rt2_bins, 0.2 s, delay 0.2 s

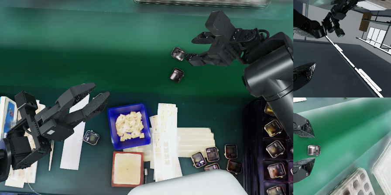R 557 -65 114, 28 58 -77, 90 -44 0, 47. L 353 165 334, 56 -77 31, 6 41 91, 57. Camera 151 48 1089, 25 1 -97, 5 -100 0

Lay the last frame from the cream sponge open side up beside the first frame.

1 128 128 128 128 128 128 123 128 128 128 128 128 128 96
